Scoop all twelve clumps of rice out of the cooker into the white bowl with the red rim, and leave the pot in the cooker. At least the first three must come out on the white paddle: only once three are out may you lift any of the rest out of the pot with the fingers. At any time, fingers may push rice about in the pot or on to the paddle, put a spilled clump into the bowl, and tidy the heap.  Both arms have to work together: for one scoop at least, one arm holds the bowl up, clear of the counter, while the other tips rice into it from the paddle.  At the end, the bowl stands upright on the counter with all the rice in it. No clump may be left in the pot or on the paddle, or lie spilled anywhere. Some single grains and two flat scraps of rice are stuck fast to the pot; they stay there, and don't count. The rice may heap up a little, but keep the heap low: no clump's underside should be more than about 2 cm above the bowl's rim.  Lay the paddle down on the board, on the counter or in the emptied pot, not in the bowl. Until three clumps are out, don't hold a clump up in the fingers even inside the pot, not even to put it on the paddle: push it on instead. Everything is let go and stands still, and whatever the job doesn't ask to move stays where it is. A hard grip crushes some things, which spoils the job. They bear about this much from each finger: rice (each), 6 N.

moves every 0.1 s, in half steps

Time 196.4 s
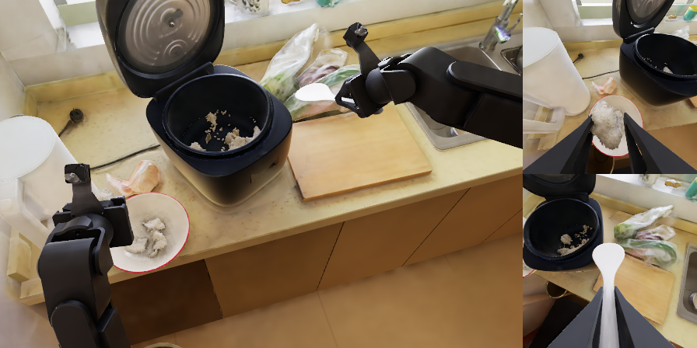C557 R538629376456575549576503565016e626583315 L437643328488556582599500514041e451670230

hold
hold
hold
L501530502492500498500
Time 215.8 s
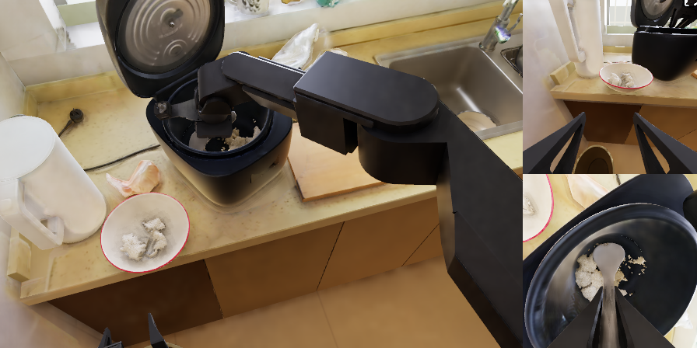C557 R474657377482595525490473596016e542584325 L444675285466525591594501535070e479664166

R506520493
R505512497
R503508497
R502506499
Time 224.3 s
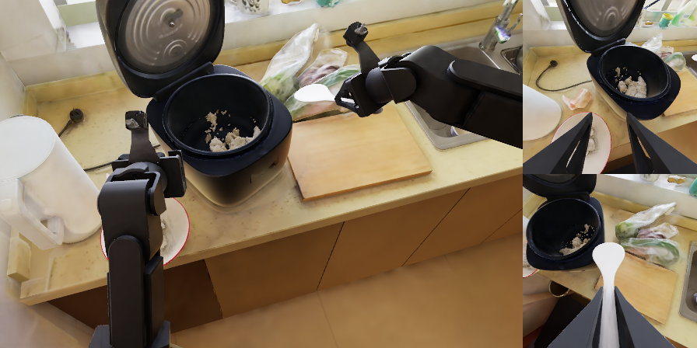C557 R537629375455576547576506564016e626584315 L461637349503559581600493502050e448660252

L599512606472524496500e472416617
L586518598466518503500e474400617
L564520587462510508500e478388612
L537520575463502512500e484384599
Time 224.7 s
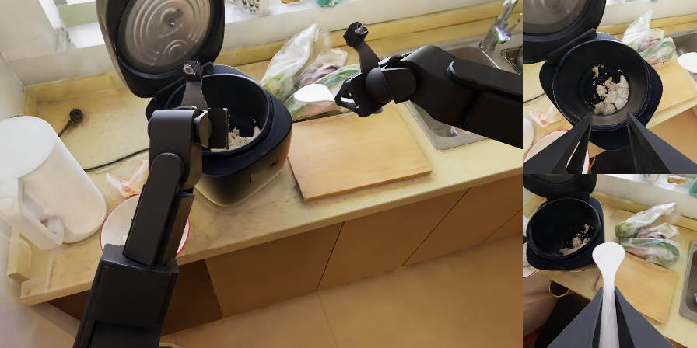C557 R537629375455576547576506564016e626584315 L478638367511575565599491493050e443641274

L507516562466494515500e489388582
L488512549472490517500e494402563
L480506534482488513500e498424543
L486506519489492509500e501454525
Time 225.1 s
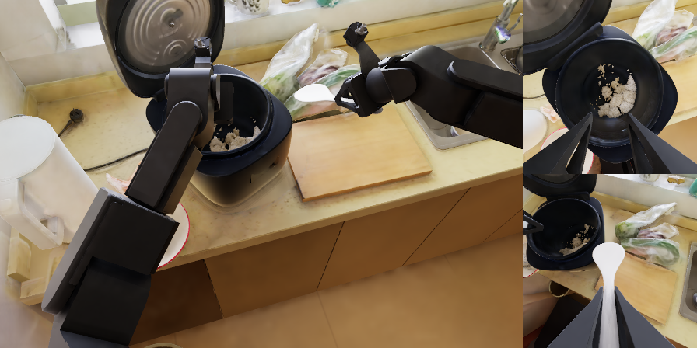C557 R537629375455576547576506564016e626584315 L476639376501585552600499500050e441623285

L496506507494496505500e501482511
L499506502
L504502499
L506500500
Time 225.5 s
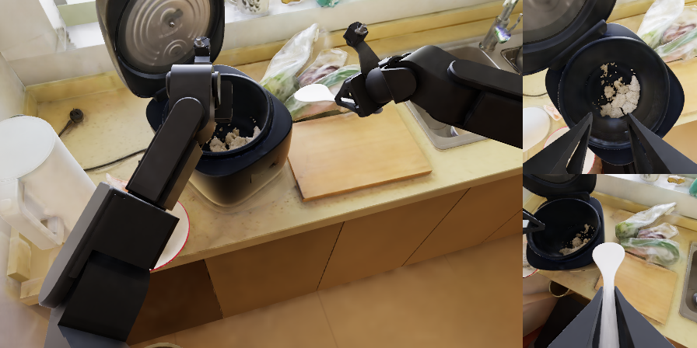C557 R537629375455576547576506564016e626584315 L475640376499586550600501501050e441621286

L506500500
L506498500
L506500500
L504500499
L504498499
L504498499
L504498501
L504498501
L504498501
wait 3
L496526513494494498500
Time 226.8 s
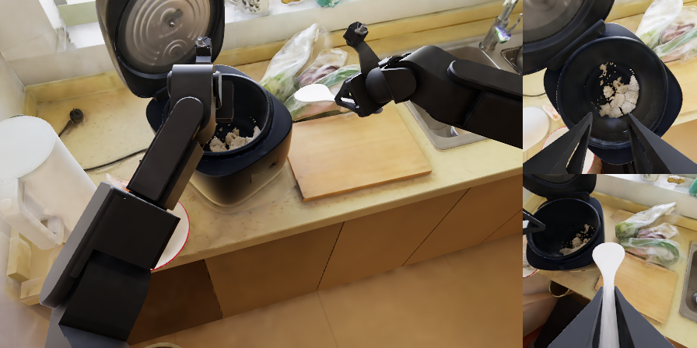C557 R537629375455576547576506564016e626584315 L476640377499586550600500501050e442621287

L492552527490488499500
L490564528488486499500
L486570527488486499500
L482572526485484500500e529478521
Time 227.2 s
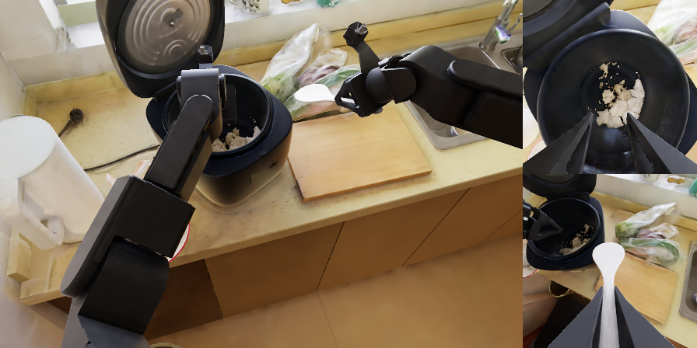C557 R537629375455576547576506564016e626584315 L476651382497589545600498509050e448620290

L485568523485484500500e529474521
L480566519490488505500
L486572513492490500500
L489574503490490499500
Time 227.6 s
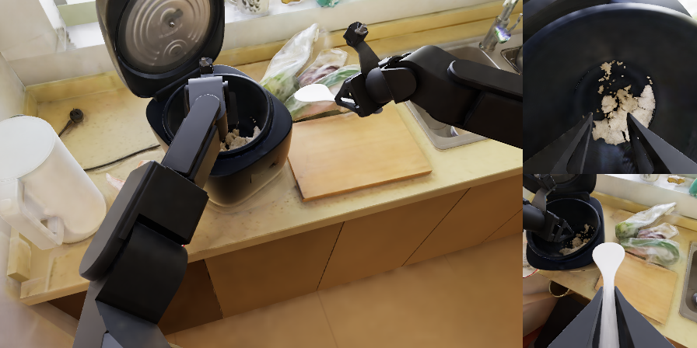C557 R537629375455576547576506564016e626584315 L475662387494591541599500515050e454617293

L490550497492492500500
L492542498494496498500
L494540500
L493542496496494499500
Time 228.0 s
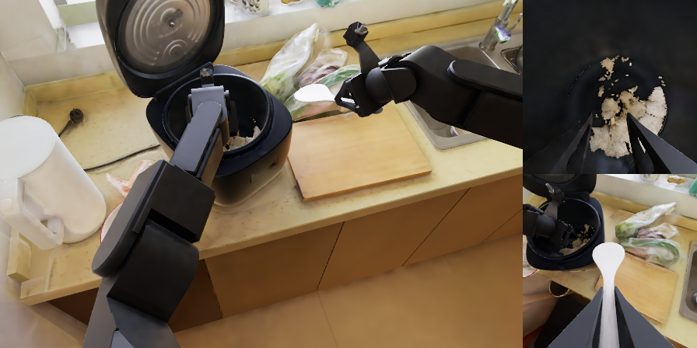C557 R537629375455576547576506564016e626584315 L474668387493592539599501516050e457617294

L495536494496494499500
L499530496
L497526497
L497524497e507492504
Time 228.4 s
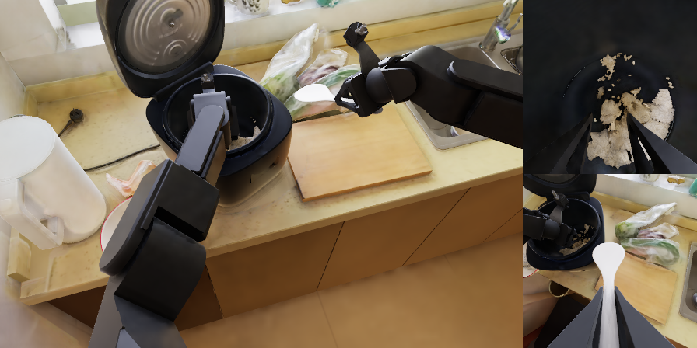C557 R537629375455576547576506564016e626584315 L475673388494592539598499518050e459617295

L495524496e509490505
L486522498496498505500
L490512499
L499508498
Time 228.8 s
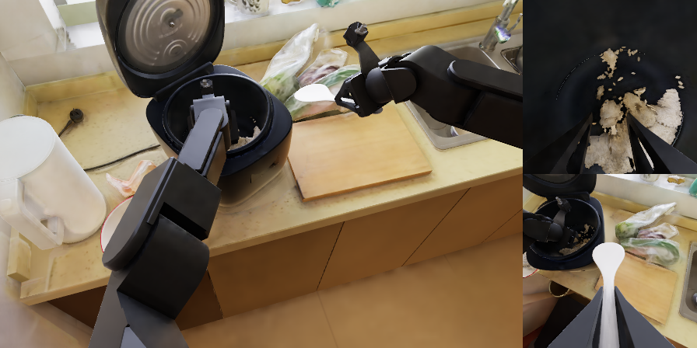C557 R537629375455576547576506564016e626584315 L474676387493593537598500519050e461616296

L499504498
L496506499
L496506499
L497504497
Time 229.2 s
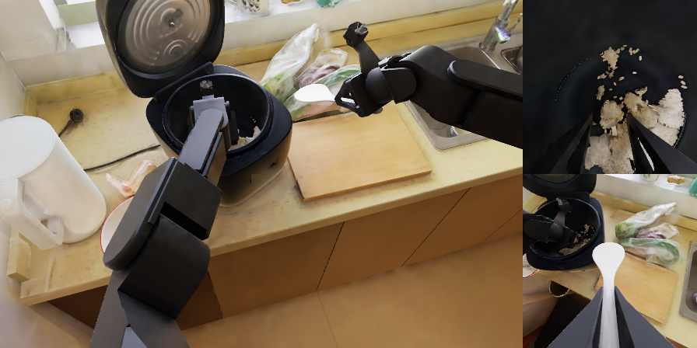C557 R537629375455576547576506564016e626584315 L474677387493593537598500520050e461616296

hold
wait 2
L502506501
L502510499
L505512497
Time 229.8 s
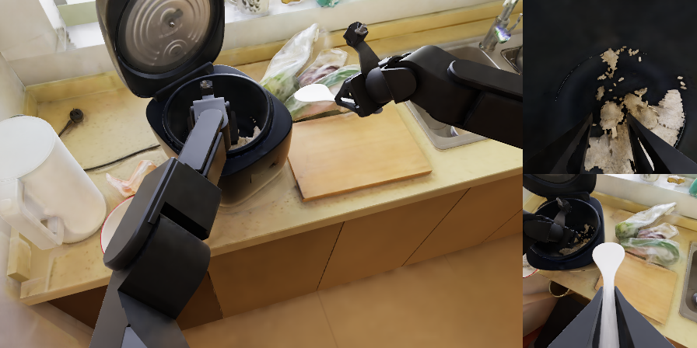C557 R537629375455576547576506564016e626584315 L474677388492592538598500520050e461616296

L505514497
L507518496
L506514495
L504516495
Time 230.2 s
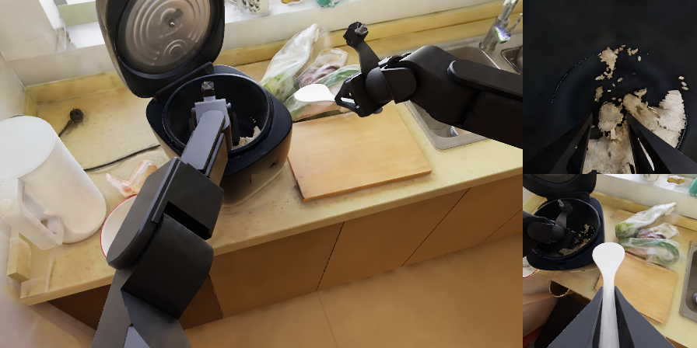C557 R537629375455576547576506564016e626584315 L474678388492592538598500519050e462615296

L501520496
L501522496
L501520496
L501516496
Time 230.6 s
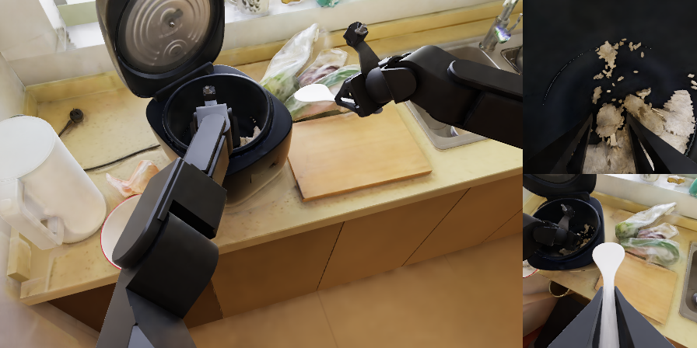C557 R537629375455576547576506564016e626584315 L474681388492592538598500519050e464615296

L499516496
L499512496
L500510494
L501506496
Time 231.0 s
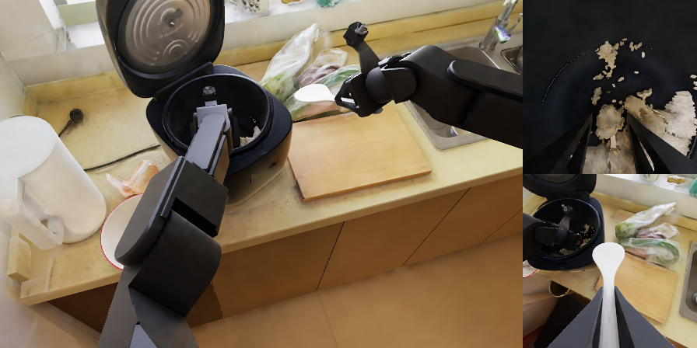C557 R537629375455576547576506564016e626584315 L474682388492592538598500519050e465615297

L501506496
L501506496
L501506496
L501506496
L501506496
L501506498
L501504498
L501504498
hold
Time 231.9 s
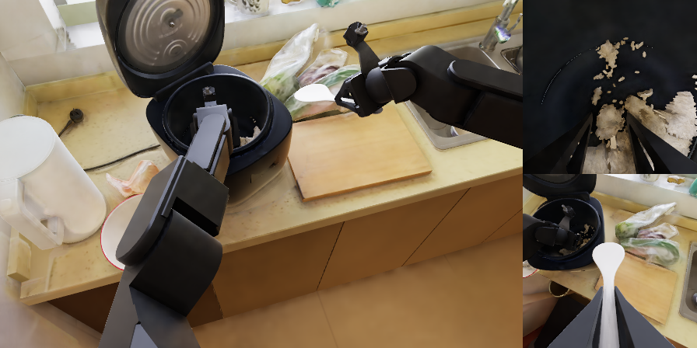C557 R537629375455576547576506564016e626584315 L474682388492592538598500519050e465615297

hold
L500500500500500500495
L499498502500500500495
L498498501500500500495
L496498501500500500495
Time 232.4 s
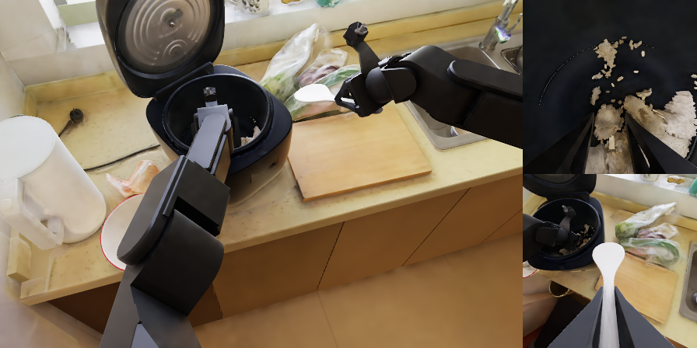C557 R537629375455576547576506564016e626584315 L475682388492592538598500519043e466614297

L495498503500500500495
L495498503
L493496502
L493496502
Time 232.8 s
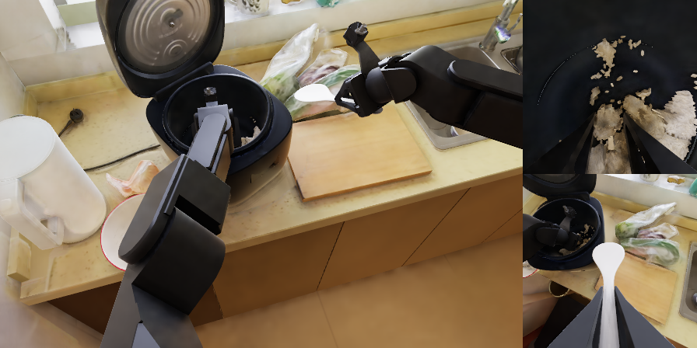C557 R537629375455576547576506564016e626584315 L475682388493593537598500519040e466614297

L495496503
L495496503
L495496503
L494498500
L494500500
L499496502
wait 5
L498498501500500500506
L498498501500500500506
hold
hold
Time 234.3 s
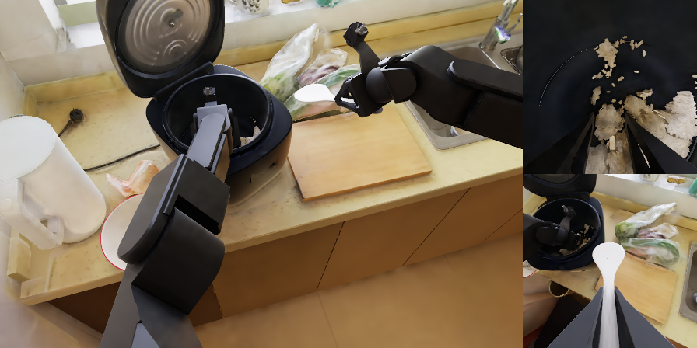C557 R537629375455576547576506564016e626584315 L475682388493593537598500519044e466614297

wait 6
L502502499500500500495
L501502498500500500495
L502500501500500500495
hold
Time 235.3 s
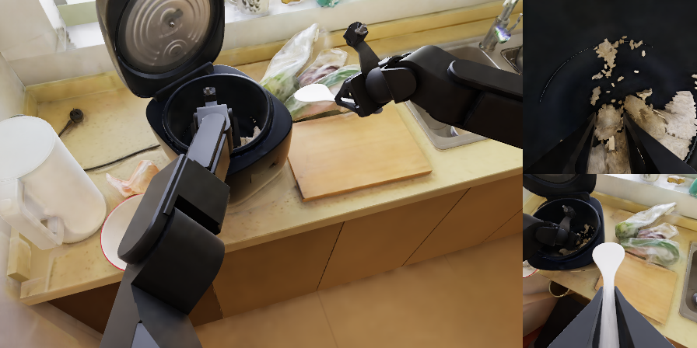C557 R537629375455576547576506564016e626584315 L475682388493593537598500519039e466614297

hold
L497502497
L498502499
L501498502
hold
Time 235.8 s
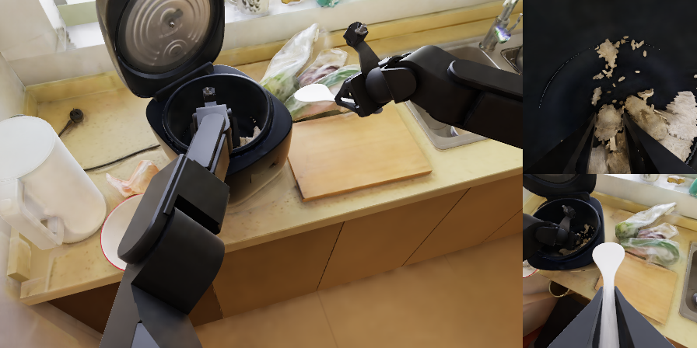C557 R537629375455576547576506564016e626584315 L474682388493593537598500519039e466614297

hold
hold
L500500500500500500505
L500500500500500500505
hold
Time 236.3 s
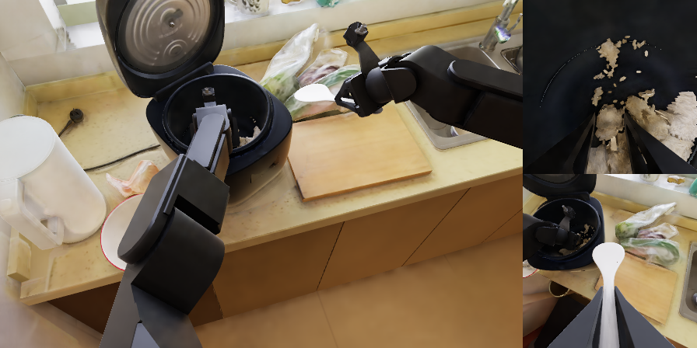C557 R537629375455576547576506564016e626584315 L474682388492593537598500520042e466614297

hold
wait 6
L502500501500500500495
L502500501500500500495
L501502498500500500495
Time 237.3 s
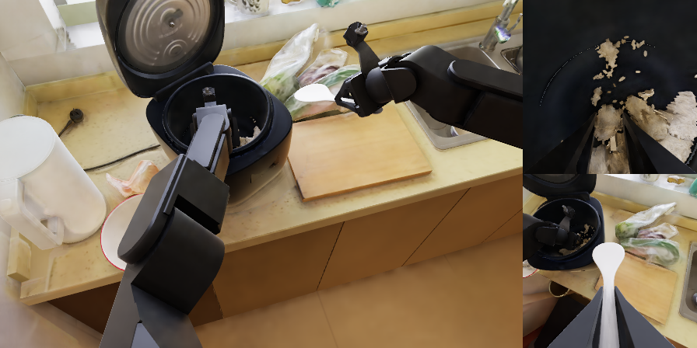C557 R537629375455576547576506564016e626584315 L474682388493593537598500519037e466614297

hold
hold
L501496502
L501498502
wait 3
L500498500500500500505
L500500500500500500505
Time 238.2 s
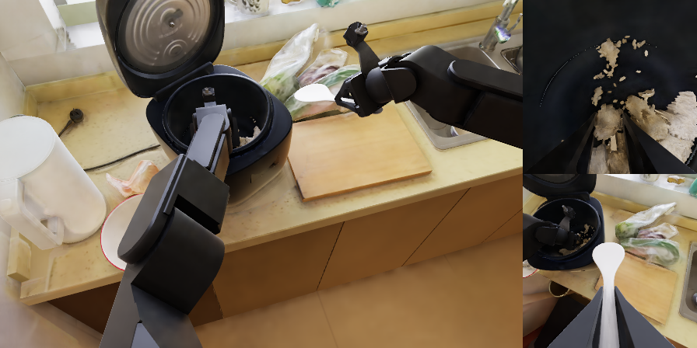C557 R537629375455576547576506564016e626584315 L474682388492593537598500520037e466614297

hold
hold
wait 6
L500500500500500500495
L500500500500500500495
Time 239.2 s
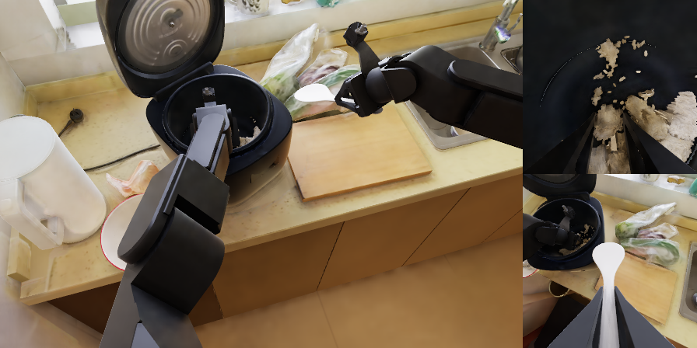C557 R537629375455576547576506564016e626584315 L474682388493593537598500519037e466614297

L500500500500500500495
hold
hold
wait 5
L500500500500500500505
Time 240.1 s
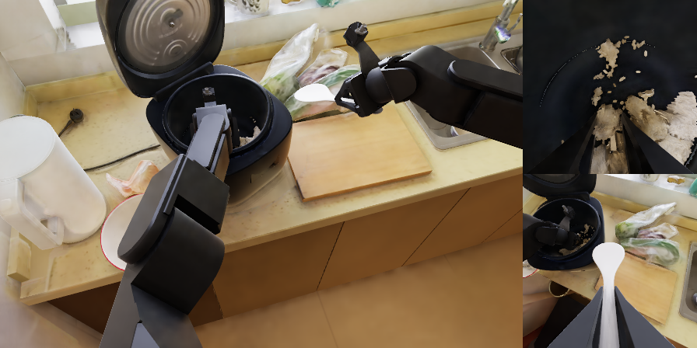C557 R537629375455576547576506564016e626584315 L474682388493593537598500519034e466614297

L500500500500500500505
hold
hold
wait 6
L500500500500500500495
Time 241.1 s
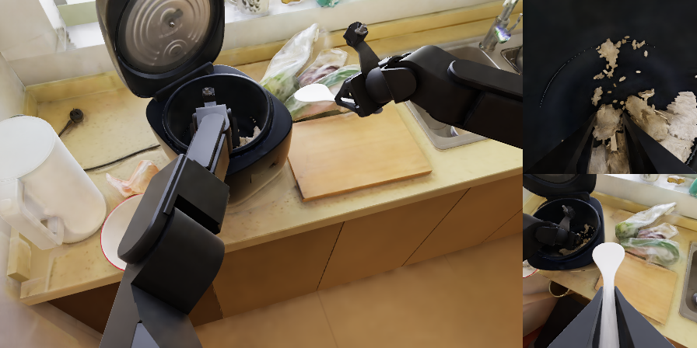C557 R537629375455576547576506564016e626584315 L474682388492593537598500519037e466614297

L500500500500500500495
L500500500500500500495
hold
hold
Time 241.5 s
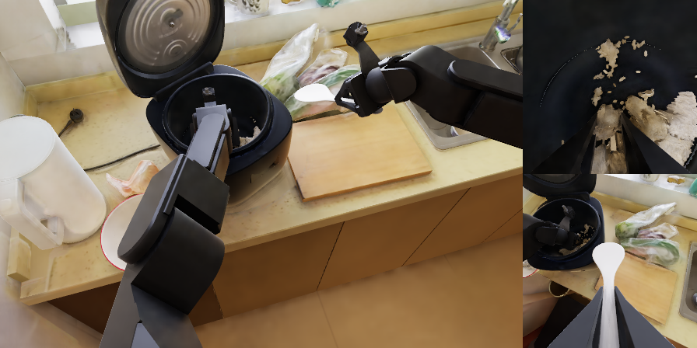C557 R537629375455576547576506564016e626584315 L474682388493593537598500519032e466614297

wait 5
L500500500500500500505
L500500500500500500505
hold
hold
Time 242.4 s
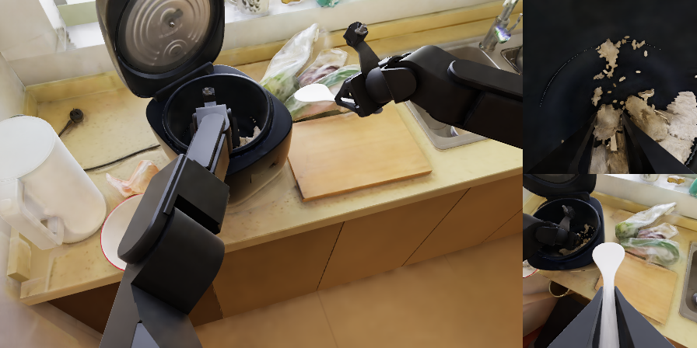C557 R537629375455576547576506564016e626584315 L474682388493593537598500519035e466614297

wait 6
L500500500500500500495
L500500500500500500495
L500500500500500500495
hold
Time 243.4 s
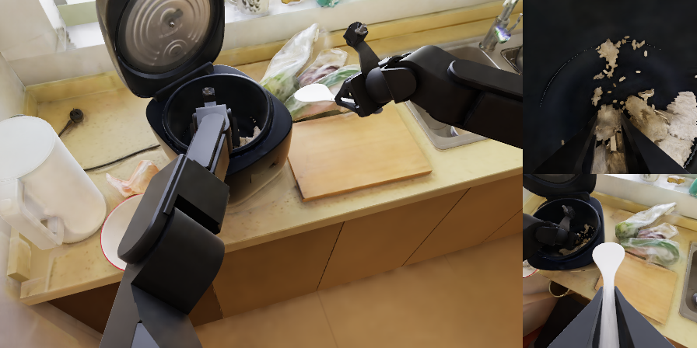C557 R537629375455576547576506564016e626584315 L474682388493593537598500519030e466614297

hold
hold
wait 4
L500482500
L500464500
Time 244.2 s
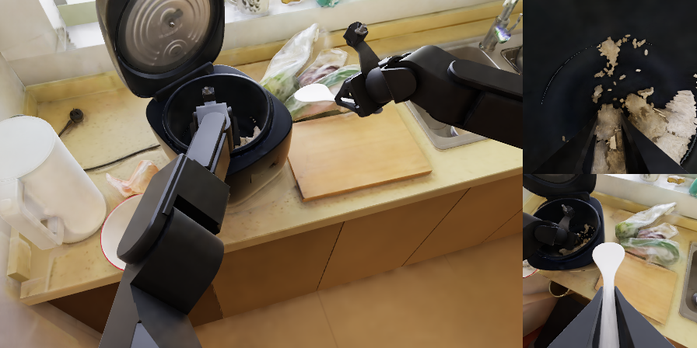C557 R537629375455576547576506564016e626584315 L475680387493593535598500521030e465614297

L505438506506506502500
L499432504506506502500
L499418502510510501500
L502408501512512503500
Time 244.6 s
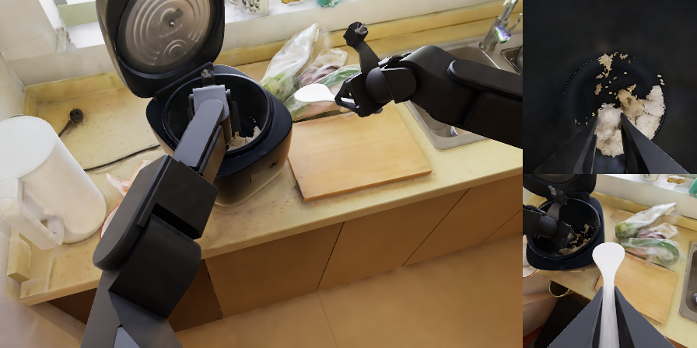C557 R537629375455576547576506564016e626584315 L475667387495593537599499517030e457615295

L504400495516516503500
L504402485514516502500
L501404473516516503500
L502410465515516504500
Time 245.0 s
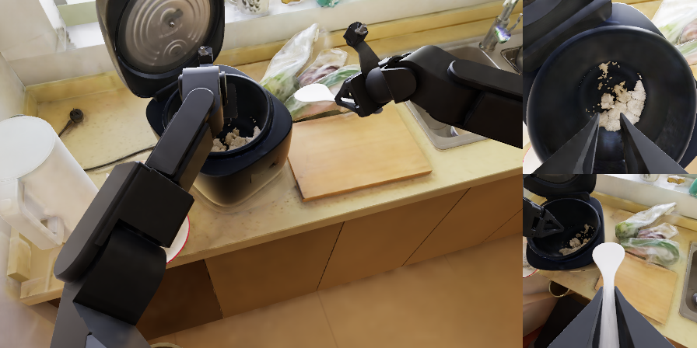C557 R537629375455576547576506564016e626584315 L476649383498590544600499508030e446614292

L503410459513516504500e435476479
L506416456514516502500e437468480
L500500500500500500500
L500500500500500500500
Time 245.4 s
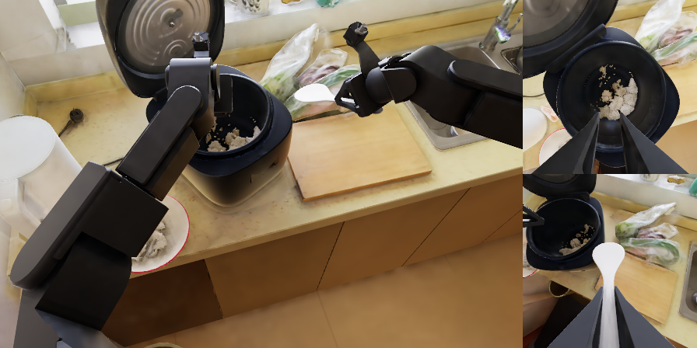C557 R537629375455576547576506564016e626584315 L476640378500587548600498504030e438611289

L503514490493500502500
L509494492
L497498497
L494500498
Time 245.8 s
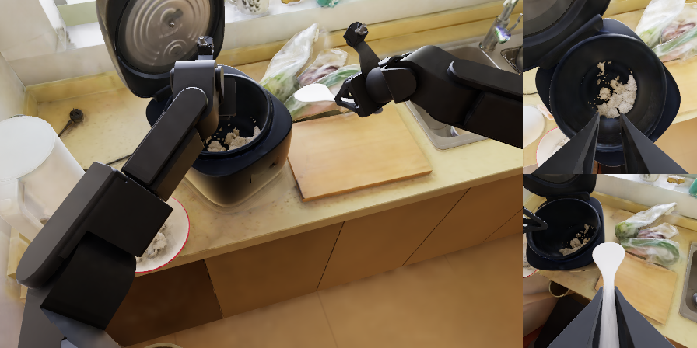C557 R537629375455576547576506564016e626584315 L477641377501588547600498502030e439611289

L494502498
L488522507498486499521
L483544516495474496521
L488562521491468495513
